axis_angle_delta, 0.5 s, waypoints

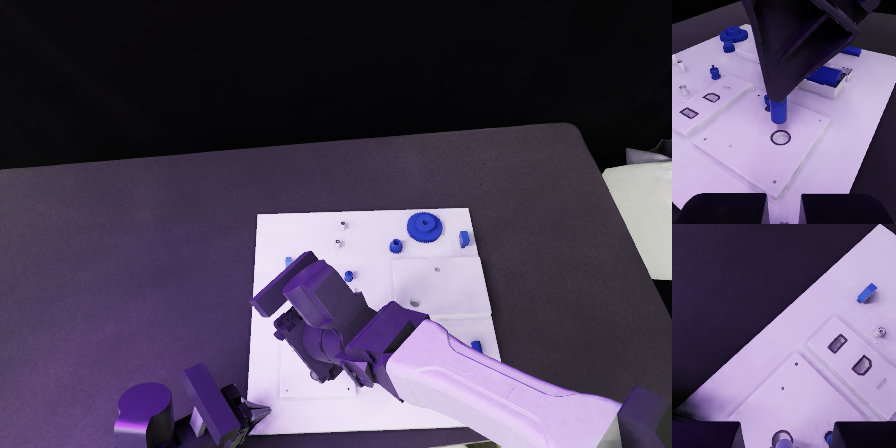R 297 6 82, 44 39 -81, 66 -75 0, 13. L 248 89 16, 46 -81 -38, -87 -49 -2, 0. Camera 14 7 814, 57 -6 -82, -11 -99 0

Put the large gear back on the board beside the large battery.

right position: 8.7 -13.8 2.1; rotation: -0.12 0.24 -0.96 25.0; gripper: 0.0
left position: -0.5 0.3 -0.8; rotation: 0.40 0.89 0.21 2.4
